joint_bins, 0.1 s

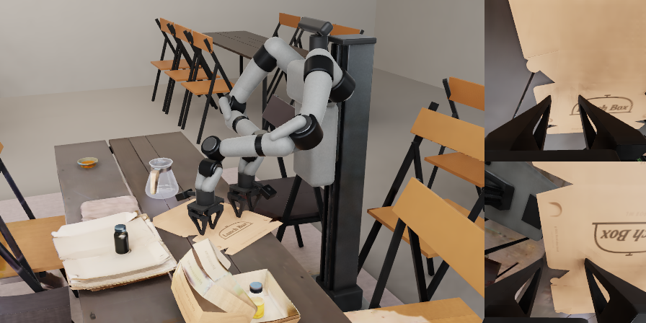R joints -37 19 -90 -115 -53 62 -77, 269 76 14, 5 3 -100, 85 53 5, 68. L joints -43 40 -58 -99 8 73 -46, 431 179 26, -3 -1 -100, -85 -53 3, 45. Camera 871 1701 821, -32 -88 -34, -94 34 0

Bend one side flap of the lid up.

128 128 128 128 128 128 128 193 128 128 124 129 135 127 135 130
